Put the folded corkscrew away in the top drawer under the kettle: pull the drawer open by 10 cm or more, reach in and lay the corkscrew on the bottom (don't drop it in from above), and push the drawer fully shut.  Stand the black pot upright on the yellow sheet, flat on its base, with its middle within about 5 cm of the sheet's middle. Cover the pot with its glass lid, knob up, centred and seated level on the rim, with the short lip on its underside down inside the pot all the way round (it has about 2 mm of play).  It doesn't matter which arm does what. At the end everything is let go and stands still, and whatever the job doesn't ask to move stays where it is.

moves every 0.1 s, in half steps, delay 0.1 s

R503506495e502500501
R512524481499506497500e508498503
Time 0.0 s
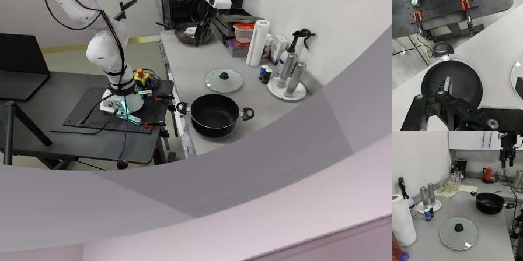C550 R503606455477597503534506594088e400520452

R521552459499514494500e517498504
R530586434496524491500e526498504
R532616409496532488500e536496504
R526638391494540487500e542496501
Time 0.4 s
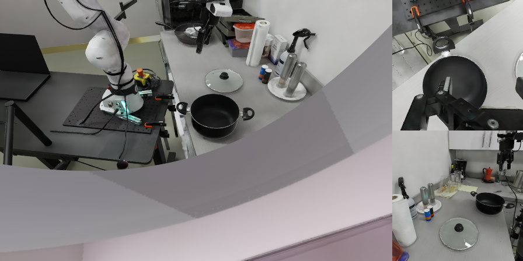C550 R506613449480598504540505592088e402520453

R514650376492544486500e546496498
R499654371491546485500e548498495
R483650371489546484500e546498491
R468642378489546484500e544500487
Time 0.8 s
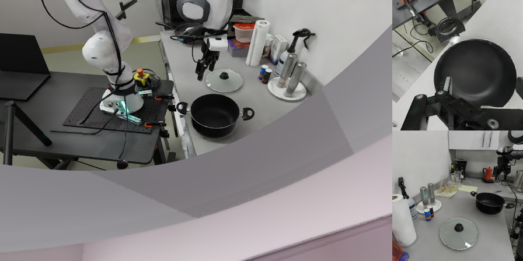C550 R509637429489599505561503579088e411519452

R457628392488544485500e537500486
R450610407490540486500e533502485
R450590426490534489500e526502486
R455568443492528490500e519502488
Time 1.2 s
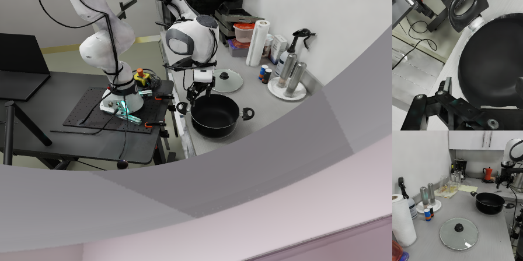C550 R502656413496600503576501565088e417519449

R469544464493520493500e511500493
R484522480494512494500e503500499
R494508491495506497500
R499500494495504497500
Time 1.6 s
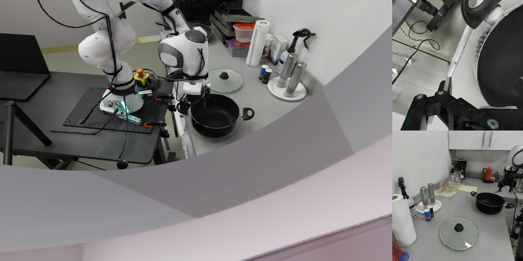C550 R498661409499600502581499559088e419520447

R499500497495504497500
hold
R498500496
R497500498
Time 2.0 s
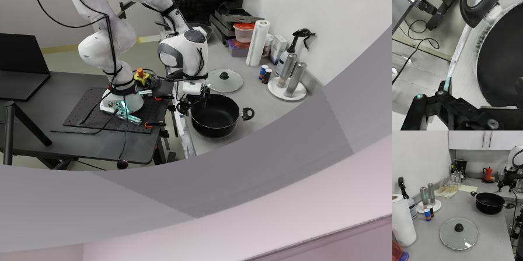C550 R498662409500600501581499558088e419520447

R497498498
R497496498
R498496499
R498496499
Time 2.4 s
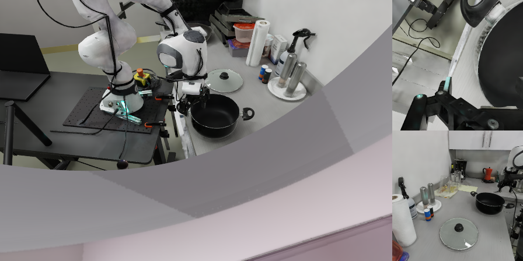C550 R498662409500600500582500558088e419520448

R500496500
R499496502
hold
hold
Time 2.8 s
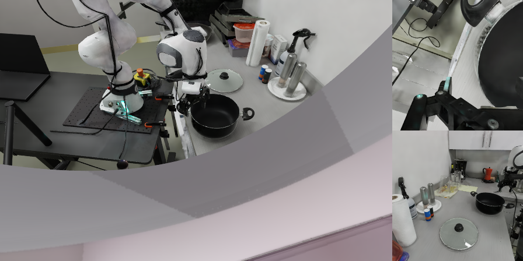C550 R498661409501600500582500558088e418520448

hold
hold
hold
hold
R500524500501500503483
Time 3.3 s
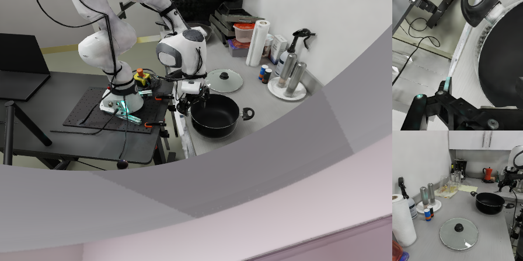C550 R498661409501600500582500558088e419520448

R500546500501500503483
R500574500502500501464
R501596498502500501474
R501598498502500501472
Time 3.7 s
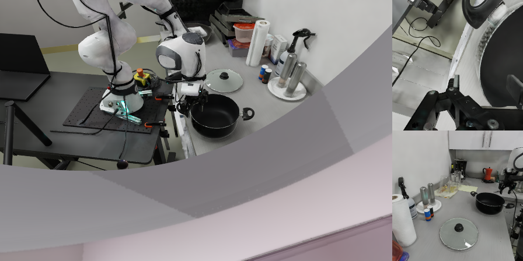C550 R497665409501600499582500558063e421520446

R504592498503500502481
R508576498503500502489
R509562496
R513542494
